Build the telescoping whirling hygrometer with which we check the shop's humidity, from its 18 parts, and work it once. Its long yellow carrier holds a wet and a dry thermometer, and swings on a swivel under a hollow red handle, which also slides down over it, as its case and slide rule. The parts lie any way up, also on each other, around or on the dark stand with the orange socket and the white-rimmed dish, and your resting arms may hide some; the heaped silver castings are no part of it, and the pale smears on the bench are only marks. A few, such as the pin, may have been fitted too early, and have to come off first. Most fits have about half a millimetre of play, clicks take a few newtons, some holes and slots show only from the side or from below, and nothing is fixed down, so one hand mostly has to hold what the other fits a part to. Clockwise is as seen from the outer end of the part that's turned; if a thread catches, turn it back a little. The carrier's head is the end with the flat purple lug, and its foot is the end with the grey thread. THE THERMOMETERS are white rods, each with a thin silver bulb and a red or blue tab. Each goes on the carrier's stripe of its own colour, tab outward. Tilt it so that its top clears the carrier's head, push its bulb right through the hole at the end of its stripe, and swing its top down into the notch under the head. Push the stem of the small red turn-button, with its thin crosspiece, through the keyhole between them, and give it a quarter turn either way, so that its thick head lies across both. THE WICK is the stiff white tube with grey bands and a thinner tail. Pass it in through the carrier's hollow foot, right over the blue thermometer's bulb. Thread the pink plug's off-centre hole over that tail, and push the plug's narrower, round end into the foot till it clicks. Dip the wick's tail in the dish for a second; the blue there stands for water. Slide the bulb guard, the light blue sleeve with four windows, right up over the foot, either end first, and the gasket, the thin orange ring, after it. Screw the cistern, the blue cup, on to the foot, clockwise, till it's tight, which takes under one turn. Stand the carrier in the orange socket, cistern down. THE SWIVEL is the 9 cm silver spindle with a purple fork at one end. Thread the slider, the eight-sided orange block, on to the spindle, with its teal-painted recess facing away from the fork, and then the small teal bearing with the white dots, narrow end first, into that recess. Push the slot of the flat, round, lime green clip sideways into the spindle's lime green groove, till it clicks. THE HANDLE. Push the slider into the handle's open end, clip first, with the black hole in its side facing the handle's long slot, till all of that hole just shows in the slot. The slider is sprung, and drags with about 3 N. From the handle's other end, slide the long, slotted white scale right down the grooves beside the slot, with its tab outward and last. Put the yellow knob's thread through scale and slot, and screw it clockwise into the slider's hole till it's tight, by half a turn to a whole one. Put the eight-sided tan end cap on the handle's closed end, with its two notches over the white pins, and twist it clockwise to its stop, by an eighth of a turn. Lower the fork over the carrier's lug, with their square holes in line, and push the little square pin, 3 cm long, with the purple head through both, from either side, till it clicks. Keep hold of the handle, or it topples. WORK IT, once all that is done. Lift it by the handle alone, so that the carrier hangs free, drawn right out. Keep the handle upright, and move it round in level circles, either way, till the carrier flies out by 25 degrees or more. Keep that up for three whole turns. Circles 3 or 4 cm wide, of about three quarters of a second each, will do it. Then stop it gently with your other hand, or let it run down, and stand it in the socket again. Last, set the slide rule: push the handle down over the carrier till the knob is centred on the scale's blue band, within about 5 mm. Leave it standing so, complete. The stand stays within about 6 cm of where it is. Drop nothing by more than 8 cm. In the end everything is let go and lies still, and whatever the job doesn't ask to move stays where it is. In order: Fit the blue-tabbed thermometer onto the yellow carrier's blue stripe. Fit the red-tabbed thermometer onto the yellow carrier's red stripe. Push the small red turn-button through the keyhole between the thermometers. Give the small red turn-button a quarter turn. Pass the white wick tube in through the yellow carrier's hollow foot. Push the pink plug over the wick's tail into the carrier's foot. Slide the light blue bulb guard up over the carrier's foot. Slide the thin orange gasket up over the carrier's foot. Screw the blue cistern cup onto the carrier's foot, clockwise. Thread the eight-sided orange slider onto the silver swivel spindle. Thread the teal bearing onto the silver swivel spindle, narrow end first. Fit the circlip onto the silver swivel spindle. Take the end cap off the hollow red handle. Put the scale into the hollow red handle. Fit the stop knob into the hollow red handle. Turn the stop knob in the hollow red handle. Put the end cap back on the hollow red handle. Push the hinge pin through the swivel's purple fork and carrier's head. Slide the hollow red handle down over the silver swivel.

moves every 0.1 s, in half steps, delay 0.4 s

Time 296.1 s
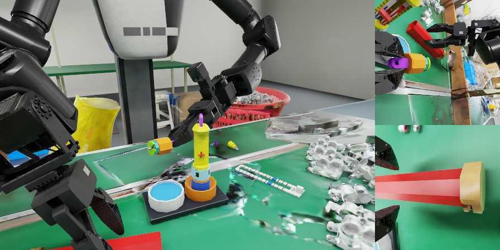C520 R471585323541591508481500598063e405502390 L487563383437538433437525574018e568496490

R504508502
R502508501e497494492
R503508499e497494492
R497508496
R499508497
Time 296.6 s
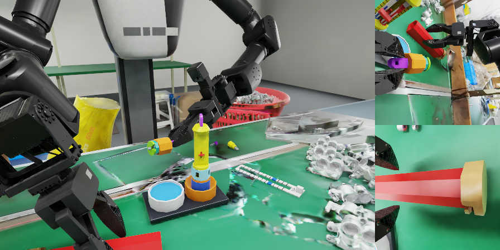C520 R471587323541591508481500598063e406502389 L487563383437538433437525574018e568496490

R504508500
R504504502
R502500501500500500491
R501500498500500500491
R500500500500500500493
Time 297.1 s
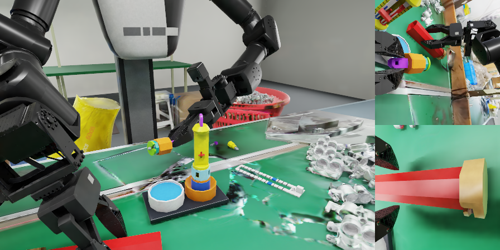C520 R472589323541591508481500598063e406501389 L487563383437538433437525574018e568496490

hold
hold
hold
hold
R498500499500500500476
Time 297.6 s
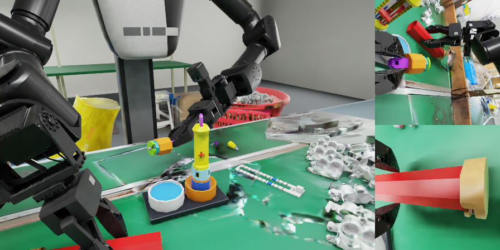C520 R472589323541591508481500598055e406501389 L487563383437538433437525574018e568496490

R500500500500500500476
R500500500500500500482
R498500499500500500485
R500500500500500500485
R500500500500500500485
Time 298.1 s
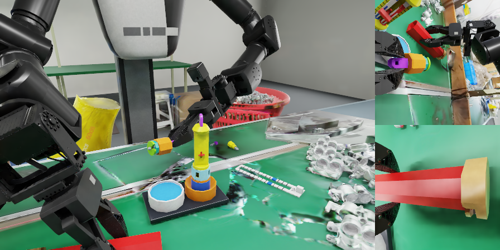C520 R472589323541591508481500598047e406501389 L487563383437538433437525574018e568496490

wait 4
R496470503498498499490
R494440508498496499490
R481428529491486496490
R469430554484476492490
R457444568484474492490
R460450570484472492490
R472466551488480496490
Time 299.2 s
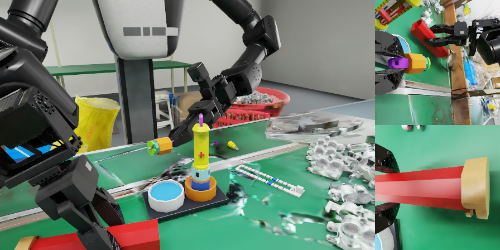C520 R471579325542590507476503597047e398502392 L487563383437538433437525574018e568496490

R484480532492488498490
R492484525492490498490
R489486521492492498490e462482505
R490486520494492499490e463480502
R488488523492490503490
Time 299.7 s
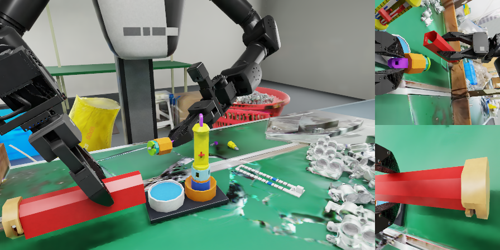C520 R462569339545589506459515590047e379502401 L487563383437538433437525574018e568496490

R494490526490490502490
R495490529491490500490
R493490528491490500490
R493490523490490502490
R495490524490490502490
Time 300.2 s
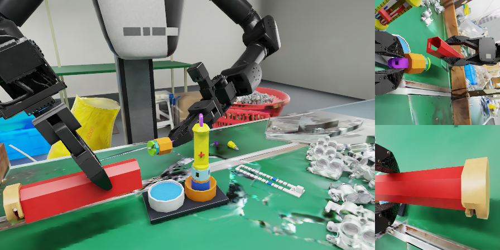C520 R460566345545589503452521585047e370498403 L487563383437538433437525574018e568496490

R497490523491490500490
R498492521491492500490
R497494519491494500490
R498494517493494501490
R499494515495494502490
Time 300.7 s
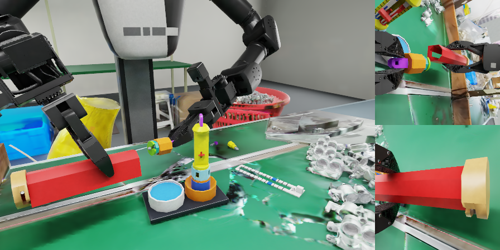C520 R458564352544590500444527578047e365496407 L487563383437538433437525574018e568496490

R500494513495494502490
R503498513496496500490
R506500510
R508500511
R509498509
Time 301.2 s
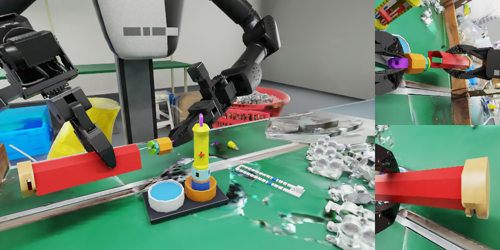C520 R458562356543590497440531574047e362494409 L487563383437538433437525574018e568496490

R509498509498498499490
R510498507
R510498507
R510498507
R508498506497498501490
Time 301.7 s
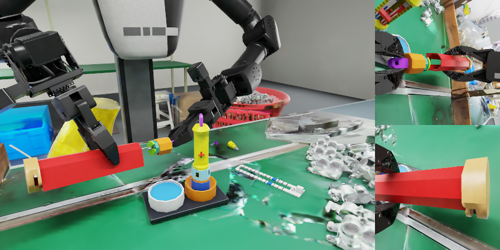C520 R459563358543590496439532573047e361494410 L487563383437538433437525574018e568496490

R510498507
R510498507
R511498505
R508498506
R510496507
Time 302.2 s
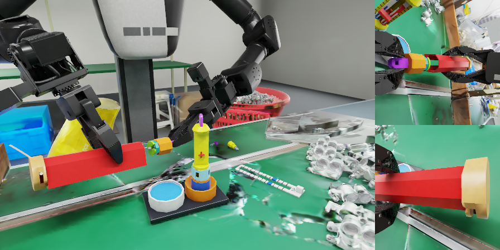C520 R460563360542591496438532572047e362495410 L487563383437538433437525574018e568496490

R507496504
R505498503
R503498499
R503498499
R503498499
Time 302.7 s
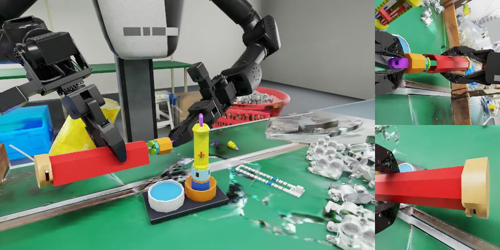C520 R461563362542590496438532572047e362496410 L487563383437538433437525574018e568496490

R503498499
R503498499
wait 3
R506500505
R512500511504500502490
R513500513
R514500507
R512502508
R512502513
R511502510
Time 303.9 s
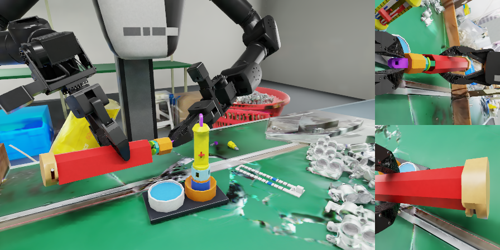C520 R463563363542591497438531572047e363497410 L487563383437538433437525574018e568496490

R509502509
R507502508
R507502508
R508502506
R508500506
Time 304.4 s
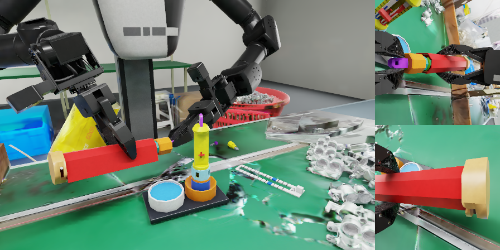C520 R466563365542591497438531572047e366499410 L487563383437538433437525574018e568496490

R506500505
R507502508e503498490
R506502505e504496488
R504502504
R504500504
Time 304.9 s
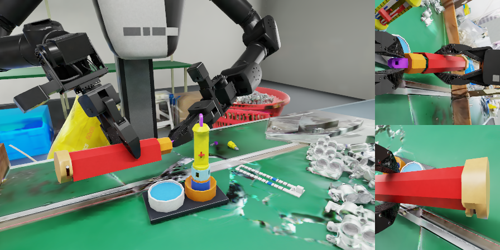C520 R468563367542591497438531572047e367500411 L487563383437538433437525574018e568496490

R505500507
R509500509
R510500507
R504500504
hold
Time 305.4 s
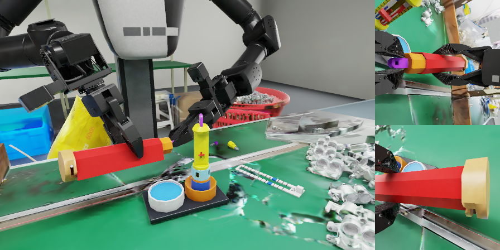C520 R469564368542591497438531572047e367500410 L487563383437538433437525574018e568496490

hold
hold
hold
R506502505
R512502508
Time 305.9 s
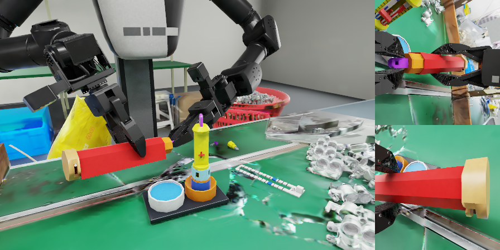C520 R470564369542591497438531572047e368500410 L487563383437538433437525574018e568496490

R512502511
R510502507502498501490
R510502507
R512502508
R511502510
R509502509
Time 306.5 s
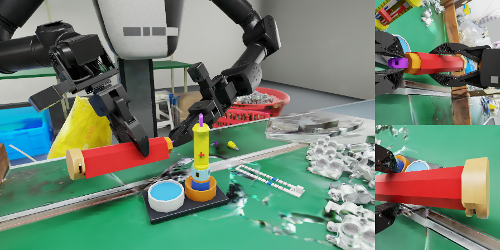C520 R472564370541591498437530572047e369501410 L487564383437538433437525574018e568496490

R509502509
R509502509
R507502508e503496490
R507502508e501496489
R506500505
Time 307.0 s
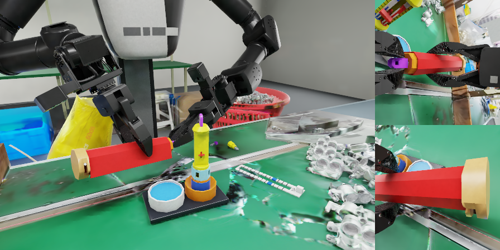C520 R474565371541591498437530572047e371502410 L487564383437539433437525574018e568496490

R508502506
R509502509
R509502509503500499490
R506502505
R503502504
